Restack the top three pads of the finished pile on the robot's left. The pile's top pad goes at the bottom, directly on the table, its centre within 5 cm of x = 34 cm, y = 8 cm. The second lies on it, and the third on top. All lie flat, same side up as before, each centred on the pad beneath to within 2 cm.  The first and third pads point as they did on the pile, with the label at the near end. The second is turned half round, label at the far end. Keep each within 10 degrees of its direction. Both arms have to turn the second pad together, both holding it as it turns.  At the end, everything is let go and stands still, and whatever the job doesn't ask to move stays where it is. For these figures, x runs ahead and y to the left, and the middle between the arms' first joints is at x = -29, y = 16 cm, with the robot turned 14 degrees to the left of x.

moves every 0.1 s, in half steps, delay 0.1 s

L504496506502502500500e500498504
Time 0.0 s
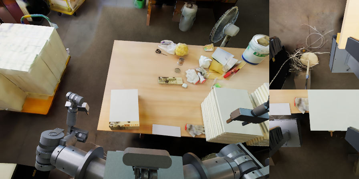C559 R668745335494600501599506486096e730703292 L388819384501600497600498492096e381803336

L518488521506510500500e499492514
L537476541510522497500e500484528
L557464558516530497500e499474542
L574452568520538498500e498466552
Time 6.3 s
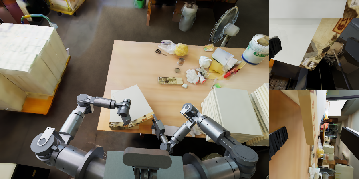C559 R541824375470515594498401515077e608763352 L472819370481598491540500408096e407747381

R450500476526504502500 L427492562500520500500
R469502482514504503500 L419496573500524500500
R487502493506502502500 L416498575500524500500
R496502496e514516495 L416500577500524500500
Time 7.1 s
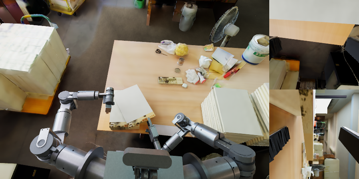C559 R533824371472502596499400502075e600774341 L440818399479598499504500400096e379742383

L476500522
Re510508499 L492498507
Re510508497 L500500500
hold
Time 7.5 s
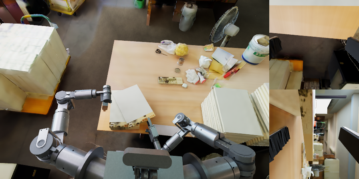C559 R533824371472502596499400502075e601774341 L436817402479598499502500400096e375742383

hold
hold
R489500513500502500491
R480500526500504500491
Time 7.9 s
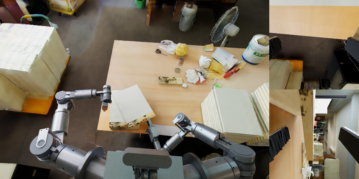C559 R532824372473502596499400502070e600774341 L436817402479598499502500400096e375742383

R475500534500504500487
R471500536500504500489
R478498530500504500491
R484500521500504500493e503510492
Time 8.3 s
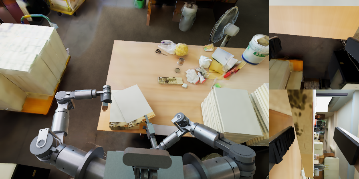C559 R527824379476502597499400502056e598774340 L436817402479598499502500400096e375742383

R491500511500502500460e508512493
R500502504500500500460
R500500502500500500470
R500500500500500500481
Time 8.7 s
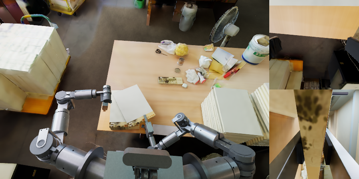C559 R526824381476502597499400502015e599774340 L436817402479598499502500400096e375742383

R500500500500500500487
R500498500500500500487
R500498500500500500487
R506490504
R510480505
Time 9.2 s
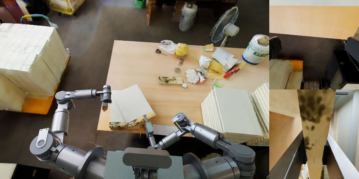C559 R526823381476502597499400502014e600773341 L436817402479598499502500400096e375742383

R533472507498504498490
R553466510496510498490
R577468512496516500490
R595472509496522498490
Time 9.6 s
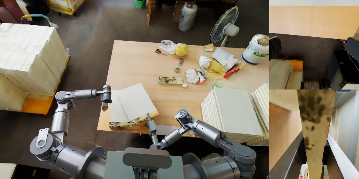C559 R537817382484505599499400505014e605770346 L436817402479598499502500400096e375742383

R607478508494524498490
R611480507494526498490
R609486508494526498490
R605492508494524498490
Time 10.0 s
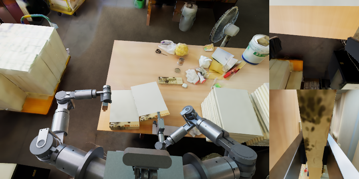C559 R561813384503509600498400510014e614768350 L436817402479598499502500400096e375742383

R595510511492522501490
R585528511490518501490
R575548512490514501490e540506503
R567562515490512501490e536510499
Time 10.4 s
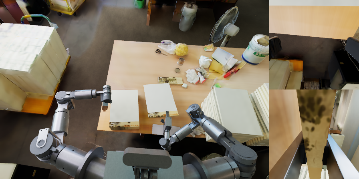C559 R579819386516516597500401517014e624769352 L436817402479598499502500400096e375742383

R555562514490512499490
R549558510492510499490
R533550505496506500490
R520544504496504500490
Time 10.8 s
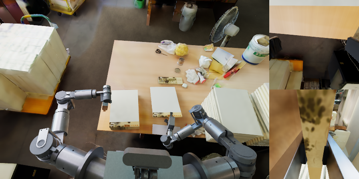C559 R589831388523522595500402522014e630772351 L436817402479598499502500400096e375742383

R508532501
R504522500
R500510500
hold
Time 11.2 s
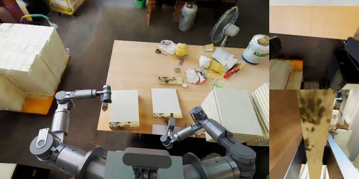C559 R590836389524523594501403523014e631775349 L436817402479598499502500400096e375742383

hold
hold
R500500500500500500529 L502516502
R500500500500500500529 L506534504
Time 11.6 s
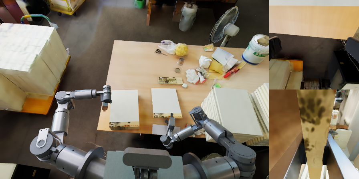C559 R590836389524523594501403523028e631774349 L437819402479598500503500400096e375743383

R500506498490500501522 L510546501
R500514498480500502507 L512550499
R502520500472500500510 L520534498
R502524498468500501508 L528518500
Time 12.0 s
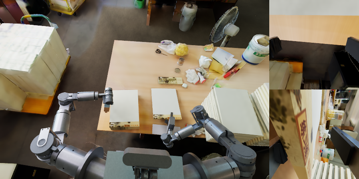C559 R590839388523536590501407537056e633772351 L440828402479598499503500400096e379746382

R501522490472500502507 L538508501
R501522484476500500505 L546502500
R500514474484500499500 L552500500
R499506466490500501500 L554500500
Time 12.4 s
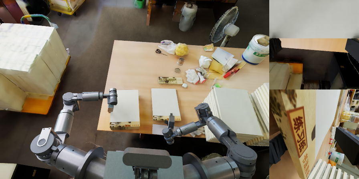C559 R590844384523551583501415553063e637770352 L449829403479598499503500400096e388746383

R499504458 L554500500
R501500456 L556500502
R497472462516492501500e478504498 L544500501
R496446472532482501500e472500500 L532498499
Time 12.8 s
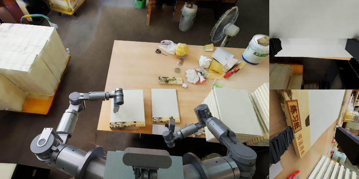C559 R590841376521549584501413550063e636771351 L460829403479598499503500400096e398745383

R485450483530472504500 L512478499
R477460490525468506500 L498458500
R470466500519466507500 L506450498510502497500
R462472505514464505500 L520446494520504494500
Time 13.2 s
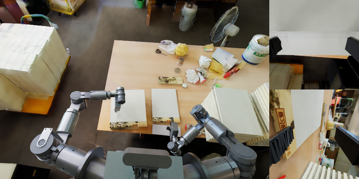C559 R585832374498532595495405532063e633768354 L462822402480598503502503400096e400742384

R457478513510462505505e494454529 L531448490526506494500
R449486520505458508505e499442534 L541450487531508492500
R448484524505458508500 L551454484535510489500
R452484524504458506500 L557456482539510489500
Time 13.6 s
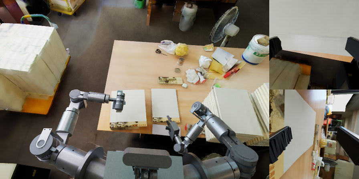C559 R574828377468526591492403525068e634758359 L470811400487596526498526403096e402739384

R450486524504458506500 L561456479541510489500
R452486524504458506500 L561456479541510489500
R450486524504458506500 L558458477541508489500
R448488526504458506500e494442521 L558460475541508491500
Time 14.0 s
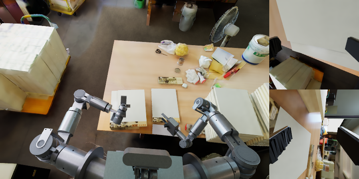C559 R563826381439522576490402519068e636747364 L483801396497583556496556417096e411739382

R446492526507458508505e485456513 L558468471542508493500
R442496527509458507505 L558474469542508493500e574534468
R436504527511458507500 L557480463542506495493e579544458
R434506529511460509500 L555488458542504495493
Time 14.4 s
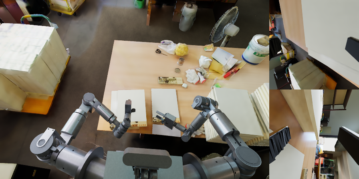C559 R549825387417513554491401510073e633741366 L495794390504561579496580439092e427743376

R434510527511462509500 L557492455542504497491
R434514527513462509500 L555494456542504497493
R453512520509474507500 L555494456544504497492
R471508510506484504500 L555494456544504499494e572540426
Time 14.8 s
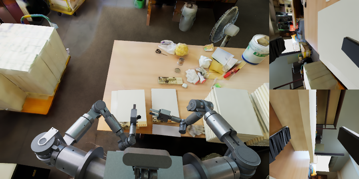C559 R537827393405504531496400501073e627745365 L507792381507531595498595469081e445749363

R486504503502492502500 L553494454542504499493e564542425
L549496456540502497494
L536496469528502498495
L522498478516502499500
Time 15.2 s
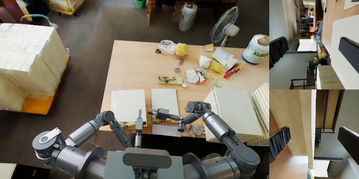C559 R535827393404503528497400500073e625747364 L516791373510504599499600496074e457756351

L509498491508500499500
Le496514494
Le494512498
hold
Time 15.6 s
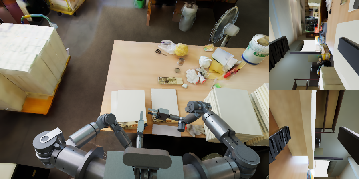C559 R535827393404503528497400500073e625747364 L518791372510500600500600500073e459757347

hold
hold
hold
hold
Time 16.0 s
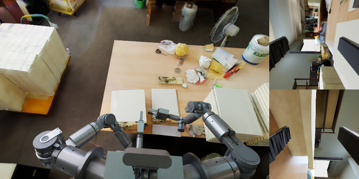C559 R535827393404503528497400500073e625747364 L518791372510500600500600500073e459758347

R486500503500500500495
R471500508500500500495
R461500511500500500492
R455500512500500500493
R453500510500500500490 Le488520497
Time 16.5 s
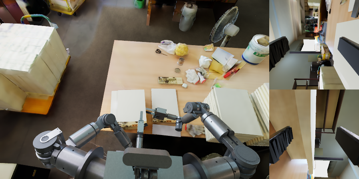C559 R527828395404503528497400500064e621748363 L518791372510500600500600500073e458758347

R455500510500500500492 Le486524497
R465500509500500500493
R472500506500500502495
R486500503500500502460
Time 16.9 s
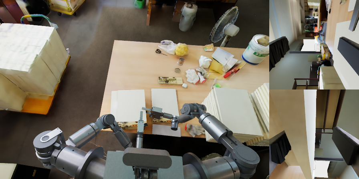C559 R520828397404503528497400500054e617749362 L518791372509501600500600499073e457760347

R496500500500500500460
R500500500500500500470
R500500500502500500482
R500500500502500500487
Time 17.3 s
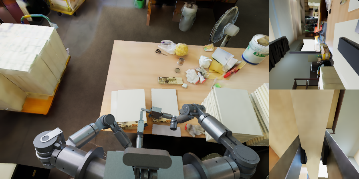C559 R519828397404503528497400500014e616750361 L518791372510500600500600500073e457760347

R500498500500500500487
R500500500500500500487
R504494506
R511486507
R530476524 Le492516497
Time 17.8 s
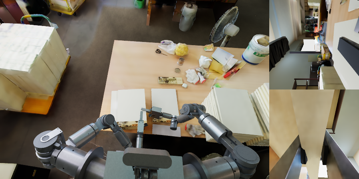C559 R520827398404503528497400500014e617748362 L518791372510500600500600500073e456761347

R545470541 Le490520497
R556466550500500502490
R560464551
R560458551500500502490
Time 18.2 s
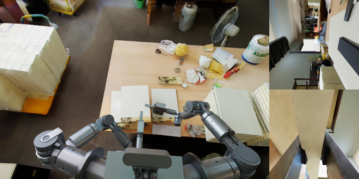C559 R531820407404502528498400500014e623742365 L518791372509501600500600499073e455763347

R558452550
R552446544500502502490 Le490518497
R545440541e517450513 Le490520495
R534450529e509456509 L500514502
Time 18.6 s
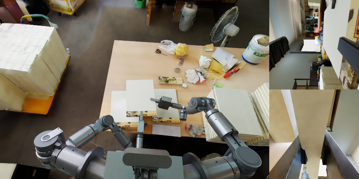C559 R543808417404500529500400500014e629735368 L518791372510501600500600500073e454765347

R521462518 L500522504
R511480511 L500536504
R504494504 L500548506
L499544514
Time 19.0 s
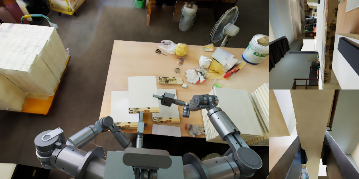C559 R545804419404501529499400500014e630729369 L518798373509501600500600499073e453768345

L500534520
L503520534502500500490e480520502
L505508544502500500490e477514510
L502504548500500500489
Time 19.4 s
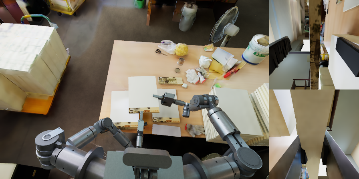C559 R545804419404501529499400500014e630729369 L519804380510500600500600500065e451770345

L504500552500500500491
L503498542500500500492
L502498530502500502495
L501498516502500502460
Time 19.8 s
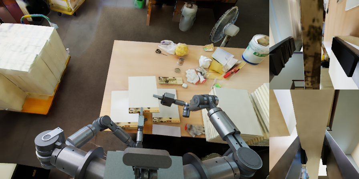C559 R545804419404501529499400500014e630729369 L519804389510500600500600500053e449769348

L500498504500500500460
L500500500500500500470
L500500500500500500482
L500500498500500500487
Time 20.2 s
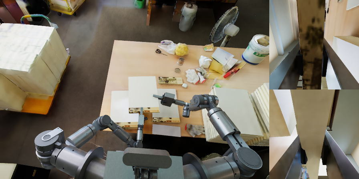C559 R545804419404501529500400500014e630729369 L519803390509501600500600499014e449769349

L500500500502500502487
L500500500500500502487
hold
hold
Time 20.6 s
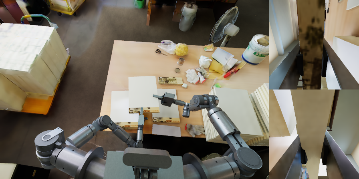C559 R545804419404501529500400500014e630729369 L519803389509501600500600499014e448769349

hold
hold
R500500496500504500490 L496500498500506500506
R499500492500508500490 L492500499500510500500
R501498482500516500490 L484500499500518500500
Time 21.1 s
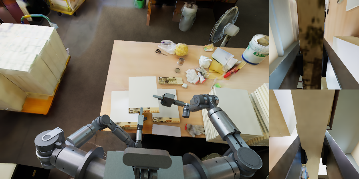C559 R545804418405501531499400500014e631728369 L518804389513501599499600499014e445769352

R502498472500526500490 L478500498500524500500
R501498466500532500490 L470500502500532500500
R499500462498536502490 L466498505500536498500
R497500460498536502490 L465498511500536500500
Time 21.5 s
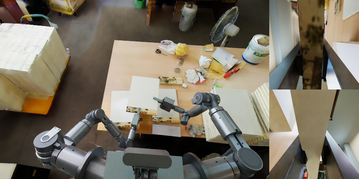C559 R546804411415500553500400500014e630726369 L513803389536500593500600500014e433765364

R495500460498536500490 L467500513500536500500
R493500462498538500490 L469500516500536500500
R491500463500536500490 L469500518500536500500
R487502463498536502490 L472498522500536500500
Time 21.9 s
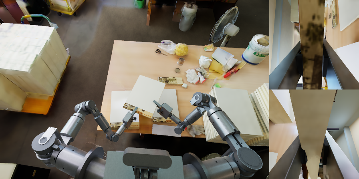C559 R545803404434500575499400499014e625732367 L508803391561500579500600500015e416755376

R485502465498536502490 L474498526500536500500
R483502467498536502490 L476498528500536498500e416448535
R481502467498536502490 L478498530500536500500e422450528
R482502469498536502490 L483498533500536500500
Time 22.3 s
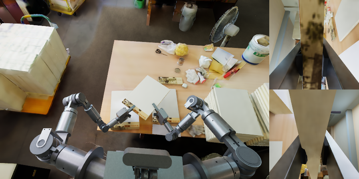C559 R543803397458500591499400500014e614742362 L503804395581501558500600499015e401743384

R480500471498536502490 L487496535500536498500
R478500474498536502490 L491496535500536500500
R478500476500536502490 L493498537500536500500
R478502480500536502490 L497498538500536500500
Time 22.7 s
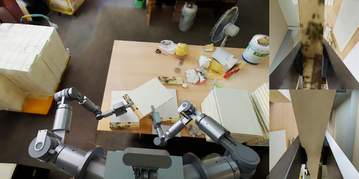C559 R540803393485500599499400499014e600752354 L501804402594500533500600499015e394733387

R479502482498536502490 L501498538500536500500
R479500484498536502490 L507498538500536500500
R479500486500536502490e443540440 L511500535500536500500
R481500487500532502490e451540442 L512500531500534500490
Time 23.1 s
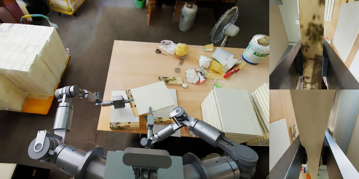C559 R536803390514500599499400500014e587758343 L502803410600500506500600500015e400730388

R485504489500528502490 L514502525500530500490
R489502493500518502490 L511502517500520500487
R492500495500510502490 L507502510498512500487
R494498498500504502524 L504500504498506500487
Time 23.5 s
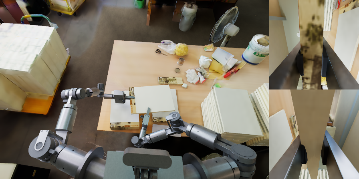C559 R535803389529500596499400500014e579763335 L504803414599500490500600500014e407735386

R496500498500500502524e504512494
R498500500500500502510e506512496
hold
hold
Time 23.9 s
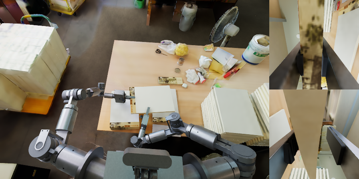C559 R534803389529500596500400500037e579764334 L504804414599500489500600499014e408736386

hold
R505500488500496500520 L498500500
R508500473500492500520
R528500478500480500511 L494500498
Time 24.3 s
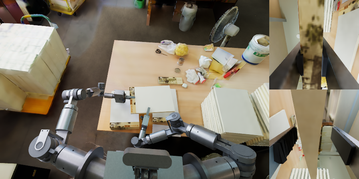C559 R535803386526500597500400500057e584764337 L504804414599500489500600499014e407736386

R549500484500470500505e591510559 L490500497
R572500492500462500505e618500573 L486500497
R586502497500456498500 L486500495
R588500499500452498500 L484500495
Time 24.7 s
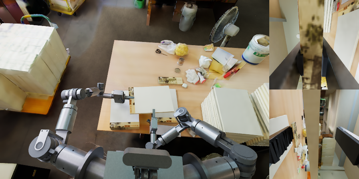C559 R548803383497500600500400500065e603762349 L502804413599500489500600499014e406735386

R588500499500452500500 L480500496
R586498499500454500505 L479500494
R586498497502454500505 L479500494
R570498503502452500500e581424538 L480500496
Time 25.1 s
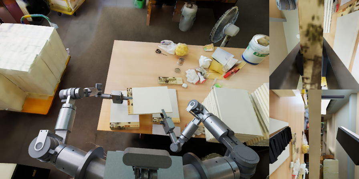C559 R566803382461500592501400500070e627751362 L498804412599500489500600499014e403734387

R555500510500452498500e565416533 L482500495
R525496518500452498500 L481500493
R508496525502454500500 L479500494
R493496533502454500500 L480498496
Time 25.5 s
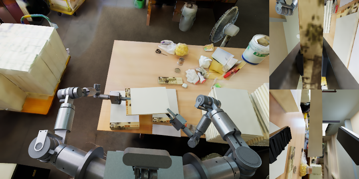C559 R572804385431500572500400501070e639735367 L494804411599500489500600499014e400732387

R483498535502452500500 L480498496
R479496536502452500500 L479500494
R478496532500452500500 L481500493
R476496532502454500500 L482500495
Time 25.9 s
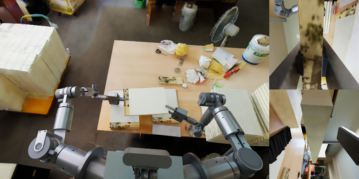C559 R568803392410500543500400501070e640725369 L490804409599500489500600499014e397731388

R476500530502456500500 L482500495
R474500524500464500492 L486500497
R470500520500470500492 L490500497
R471502510502484500487 L494500498
